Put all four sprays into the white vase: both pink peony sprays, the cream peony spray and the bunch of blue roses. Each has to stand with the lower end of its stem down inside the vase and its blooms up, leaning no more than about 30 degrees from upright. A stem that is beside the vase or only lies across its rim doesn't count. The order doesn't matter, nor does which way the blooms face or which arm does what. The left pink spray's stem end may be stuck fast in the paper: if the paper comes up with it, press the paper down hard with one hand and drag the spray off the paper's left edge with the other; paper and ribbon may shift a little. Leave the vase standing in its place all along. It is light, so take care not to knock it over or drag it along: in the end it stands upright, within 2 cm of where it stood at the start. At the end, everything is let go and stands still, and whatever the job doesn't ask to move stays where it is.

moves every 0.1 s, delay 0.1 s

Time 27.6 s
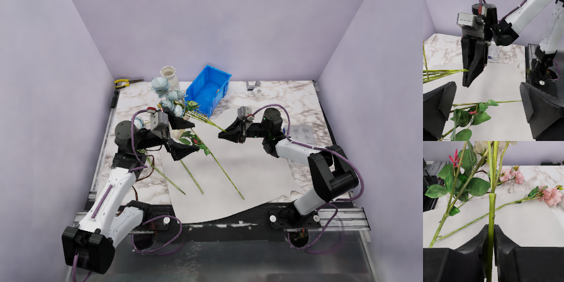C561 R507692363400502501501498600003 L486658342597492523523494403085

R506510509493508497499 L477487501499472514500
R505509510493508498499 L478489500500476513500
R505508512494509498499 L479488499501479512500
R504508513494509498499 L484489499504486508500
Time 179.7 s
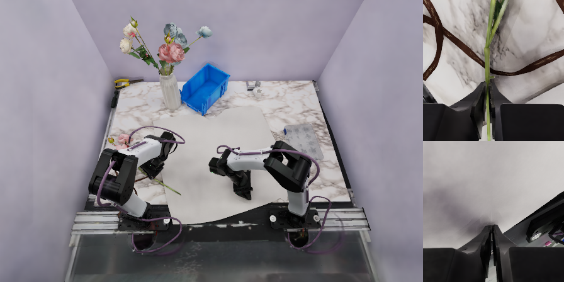C561 R542741313546588490588453495000 L433739339446584501546528584002

R469564529516503513500 L499499498
R469564529516503513500 L499499498
R469565528516503513500
R469565529516503513500
R469565529516503514500
R469565529516503514500
R469565529516503514500
R468565529516503514500
R500500500500500500500
hold
R501499500
R499502501
R498503501 L501501502
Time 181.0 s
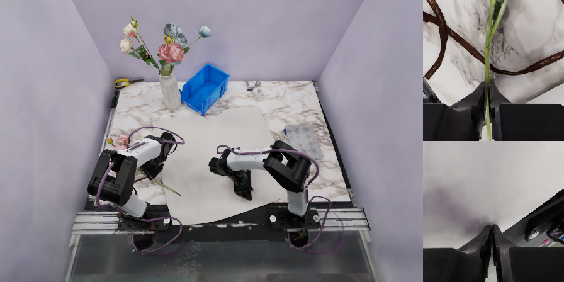C561 R543741313548587489587452496000 L432739338445584500545530584002

R497504502 L501502504
R497504502 L502502505
R497504502 L502502505
R497500502502501504500 L502502505
R497496502503502507500 L502502505
R487496504506503514500 L502502505
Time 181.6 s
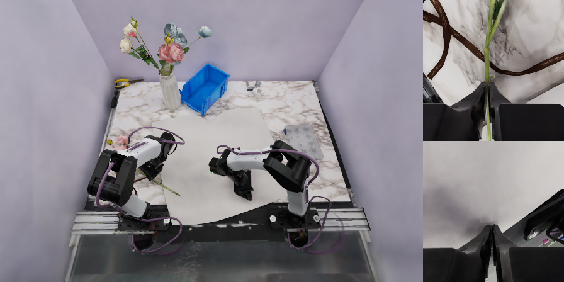C561 R543740313547588490588453495000 L432738338444583500545530584002

R478496507508504520500 L503503504
R478501505506503517500 L504503504
R483506502503503512500 L504503504
R490512499500503506500 L504502503
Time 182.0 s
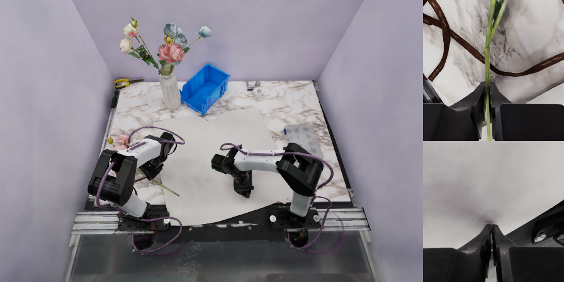C561 R539739315534594497594466491000 L432739338444583500546531583002

R494515497499503504500 L503501502
R493519500500503503500 L503501502
R493523502501503503500 L503501501
R495527503502503501500 L503500501
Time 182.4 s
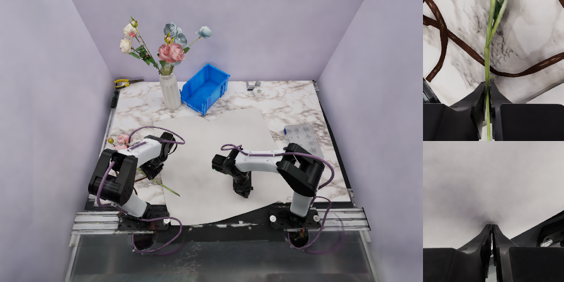C561 R539741316532595497594468490000 L432739339444583501546530583002

R498533505503503500500 L502500500
R501536505503502499500 L503501501501500497499
R503539505504502498500 L504501502502501495499
R505541505504502497500 L506502506503504492499
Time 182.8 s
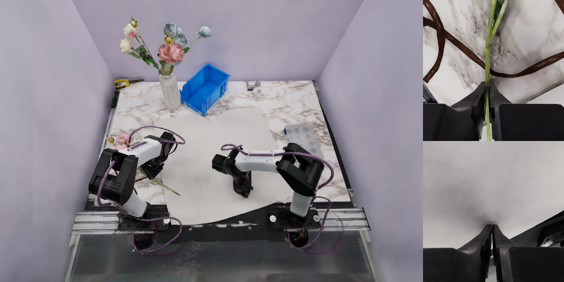C561 R539741316532595497594468490000 L432739339445583501547529583002

R505542506505502497500 L509503509505506489499
R504540507505502498500 L512502514506510487499
R503539507505502499500 L515502517507513485499
R503539507505502499500 L517502520506515486499
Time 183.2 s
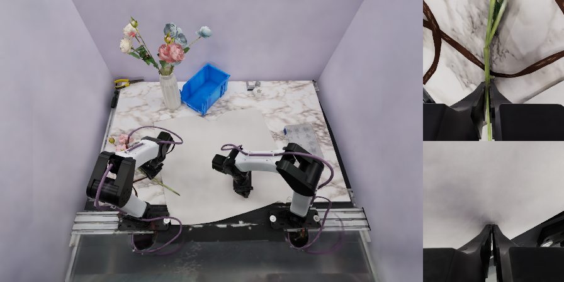C561 R539741316532595497594468490000 L432740339450587504550525583002

R503539507505502499500 L520502523506516487499
R503539506505502499500 L522502525505517489499
R502539506505501499500 L524501526506517490499
R503539506505501498500 L522501526506515491499
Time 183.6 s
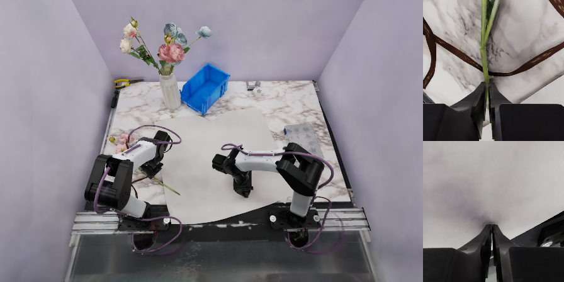C561 R539741316532595497594468490000 L433740340453588506556525579002

R502539506505501499500 L522501526507513491499
R502539506505502499500 L521501526507511491499
R502539506505502499500 L521501526508510491499
R502539506505501498500 L521501525508509491499
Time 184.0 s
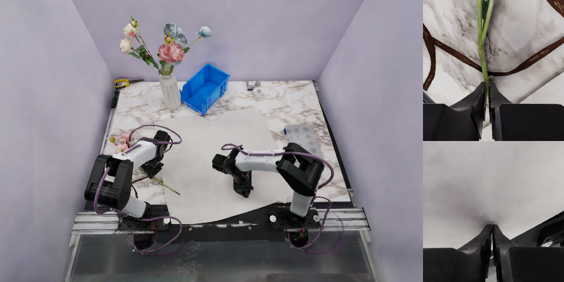C561 R539741316532595497594468490000 L433740340454589506559525576002

R502539506505501498500 L521501525508509491499
R502539506505501499500 L521501525508508491499
R502539506505502499500 L521501525508507491499
R502539506505501499500 L520501525508507491499
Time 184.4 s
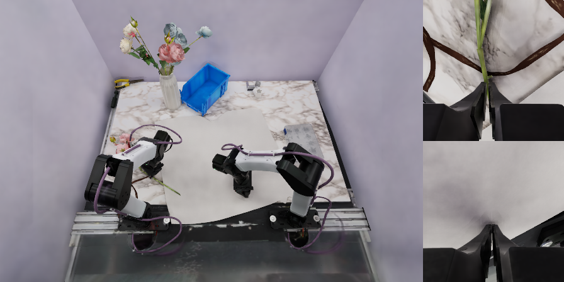C561 R539741316532595497594468490000 L433740340454589507561526575002

R502539506505501499500 L513501517508500491499
R502539506505501499500 L505501508508493492499
R501539506505501499500 L495500506509487497499
R501539506505501499500 L486498505511483502499
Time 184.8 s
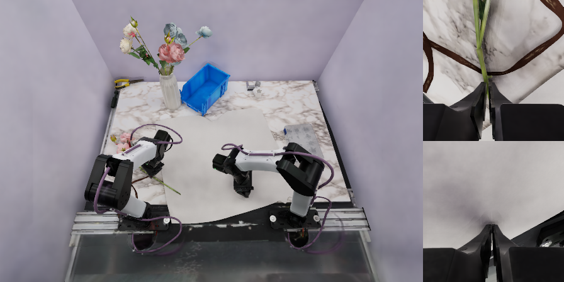C561 R539741316533595497594467489000 L433740341456589508561524575002

R501539506505501499500 L477496505511482507499
R501539506505501499500 L469495505511481512499
R501539506505501499500 L463493504511482516499
R501539506505501499500 L456491503511482521499
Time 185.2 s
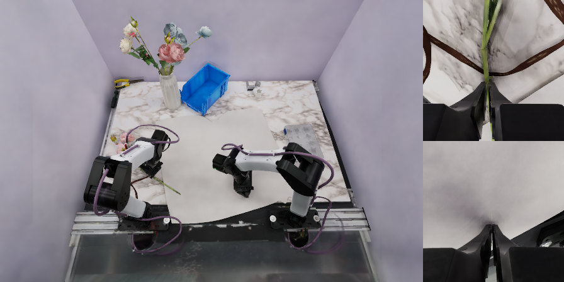C561 R539741316533595497594467489000 L433740341457590506553520583002

R501539506505501499500 L451490499510482524499
R501539506505501499500 L445489496509482526499
R501539506505501499500 L443489492508480527499
R501539506505501499500 L441488488508479528499
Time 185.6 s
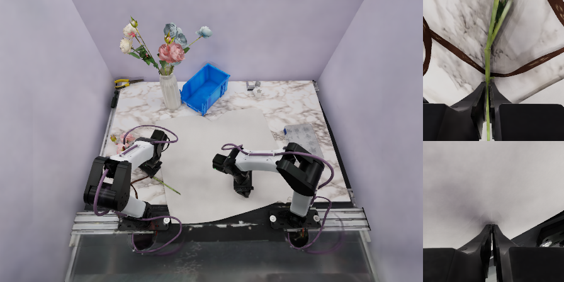C561 R539741316533595497594467489000 L433740341457590505548518586002

R501539506505501499500 L440489484506479529499
R501539506505501499500 L439489480504480529499
R501539506505501499500 L439489476502481530499
R501539506505501499500 L438489473501481530499
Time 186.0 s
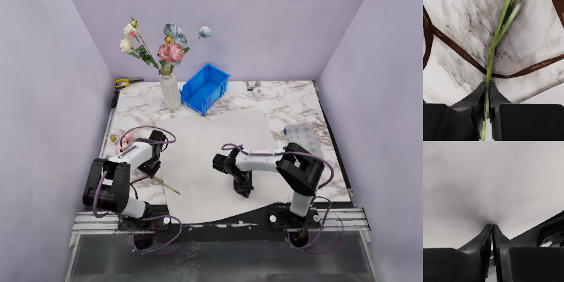C561 R539741316532595497594468489000 L432740340458591504540514590002

R502539506505501499500 L439489475500484530499
R502539506505501498500 L440489476499486530499
R502539506505501498500 L441489477498487530499
R503539506505501498500 L442489478498488530499
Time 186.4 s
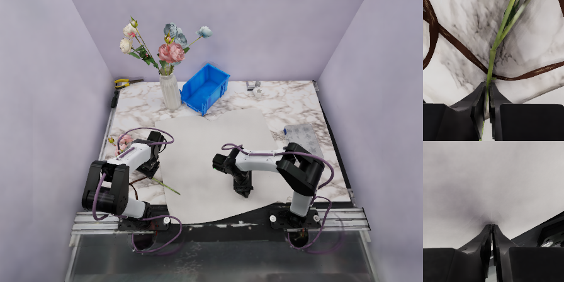C561 R539741316532595497594468489000 L431740340458591503536513592002

R503539506505501498500 L442489478498488530499
R503539506505501498500 L442489478498488530499
R503539506505501498500 L442489478498488530499
R503539506505501498500 L442489478498488530499
R503539506505501498500 L442489478498489530499
R503539506505501498500 L443489478498489530499
R503539506505501498500 L443489478498489530499
R503539506505501498500 L443489478498489530499
R503539506505501498500 L460492492499497522499
R503539506505501498500 L478495506500505515499
R503539506505501498500 L493497509499513507499
R503539506505501498500 L508500510499519500499
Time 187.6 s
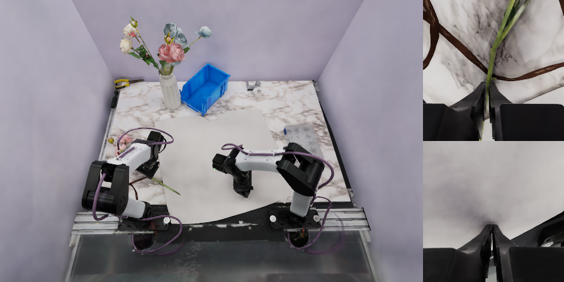C561 R539741316532595497594468489000 L431740340458590504540515590002

R503539506505501498500 L518500515502520494499
R503539506505501498500 L527500520505519489499
R503539506505501498500 L535499526509518485499
R502539506505501498500 L543498531511520481499
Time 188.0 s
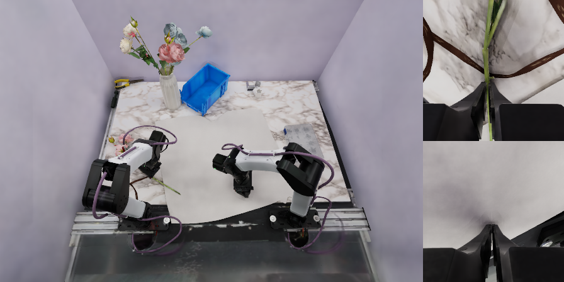C561 R539741316533594497594467489000 L433740341458590508554518582002

R500539506505501499500 L548497533512522478499
R500545506506501499500 L552496536513522477499
R499543506505501499500 L543496525509518481499
R494545508506502502500 L541496521507516482499
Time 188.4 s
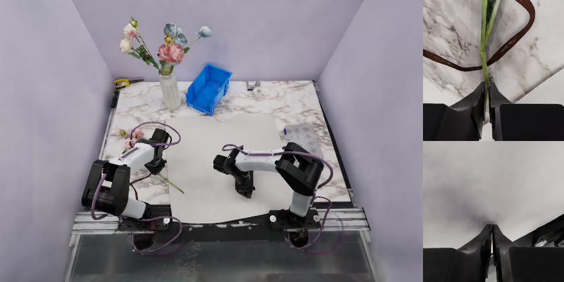C561 R542741315537593496592463491000 L442740348473594521569504572002

R493543508506502502500 L530497513503513488499
R489545510507502504500 L527497511502513489499
R488544509507502505500 L520498506501510492499
R487541510507502506500 L518498505501508492499
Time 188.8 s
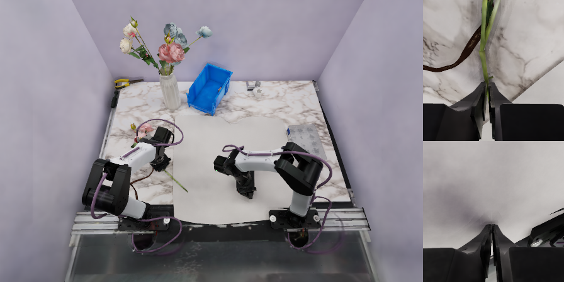C561 R543741315539592495592461491000 L445740350478595524574500567002

R485540511508503506500 L518497505501507492499
R485540511508503506500 L518497505501507492499
R485541511508503506500 L518497505501506492499
R486540512508503506500 L517497504501506492499
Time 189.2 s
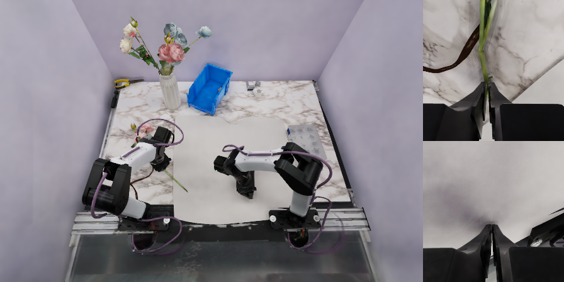C561 R544741315539592495591461491000 L446740350479595525575500566002

R485540512508503506500 L517497504501505493499
R485540512508503506500 L516497504501504493499
R485541512508503507500 L515498503501503493499
R485541512508503507500 L514498503501502493499
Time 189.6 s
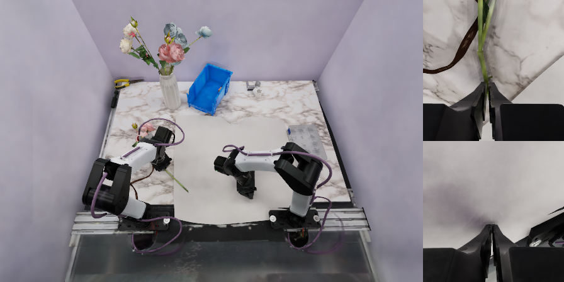C561 R544741314540592495591460492000 L447740350480595526577499564002

R484541512508503507500 L513498502500502493499
R483541512508503507500 L512498502500501494499
R483541512508503507500 L512498502500501494499
R483541512508503507500 L510498501500500494499
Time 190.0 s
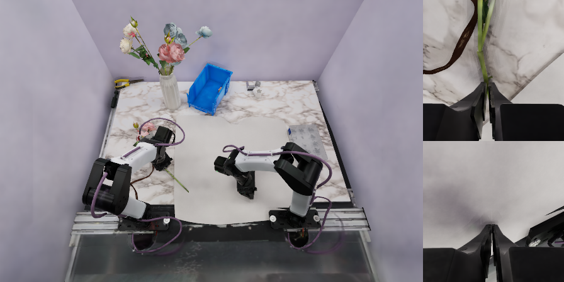C561 R545741314541591495591459492000 L447739350482595526578498563002

R482541512508503507500 L509498501500500495499
R482541512508503508500 L507498500500500496499
R481541512508503508500 L505498500500499497499
R480541513508503509500 L504499499
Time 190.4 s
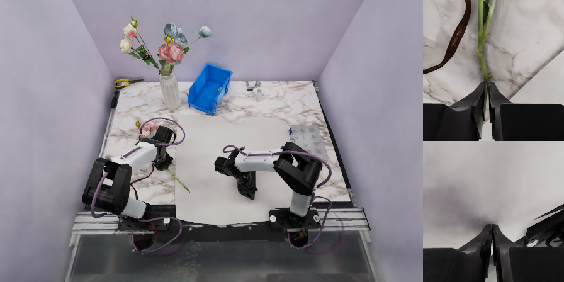C561 R546741314542590495590457492000 L449739351484595527579496562002

R480542512508503509500 L503499499
R479542513508503509500 L502499499
R479542513508503509500 L501499498
R478542513508503510500
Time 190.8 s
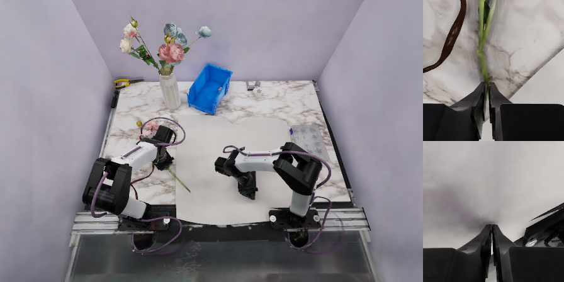C561 R546741314543590495590457492000 L450739351486595527579495561002

R478542513508503510500
R477542513508503510500 L499499498
R477542513508503510500 L499499498
R477542513508503510500 L496500499498492504499
R477542513508503510500 L493501500497486509499
R481532511506502508500 L490502500496483512499
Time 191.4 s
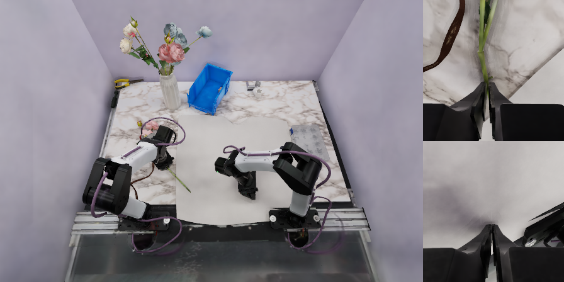C561 R547741314544589494589455493000 L451739351485596525577496563002

R483521508505502508500 L486502500497481515499
R484511507504502507500 L483502500499484513499
R486502505502501506500 L482502500500487511499
R486494505502501507500 L482502500501490510499
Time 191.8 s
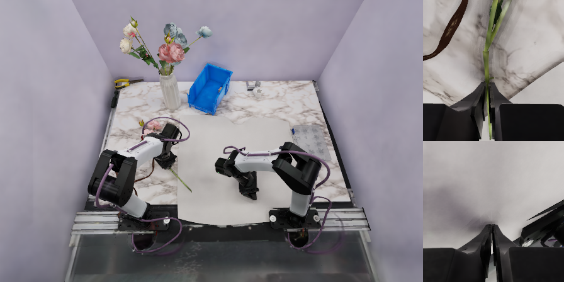C561 R548741313546589494589454493000 L452739351478596520572502570002

R486487505502501507500 L482502500501492509499
R479488507503501510500 L482502500501492509499
R475489508502502511500 L480502500501492510499
R474493506501502512500 L475502498501490510498
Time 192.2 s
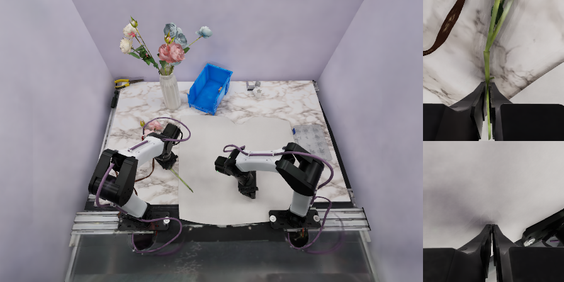C561 R545739315541591497591459492000 L453739351479596519571501571002

R473496505500502512500 L472502495501489510499
R472497505500502513500 L470501492502489510499
R469496507500502515500 L467502489501488510499
R467496508500502516500 L464502487501487510499
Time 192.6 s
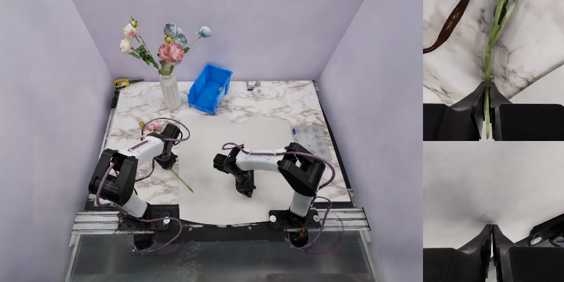C561 R541739316535594497593465490000 L452740351479596517567502574002

R467496508500502516500 L463502485501487510499
R466495508501501516500 L463502484501487510499
R466495508501501516500 L463502483501488510499
R471495506501500514500 L464502483501488510499
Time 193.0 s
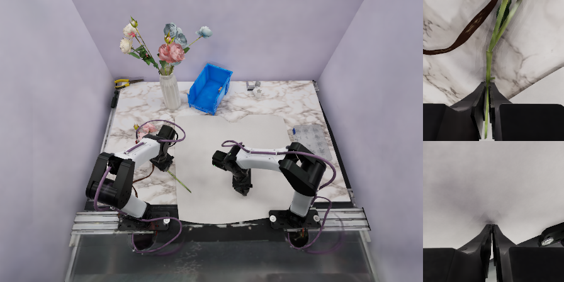C561 R536739318527596497596473489000 L448739348478596515561501579002

R476495505500500511500 L464502482500488511499
R481495504500500509500 L465503482500488511499
R483495504500500508500 L464503482500488511499
R484495503500500508500 L467503484500489511499
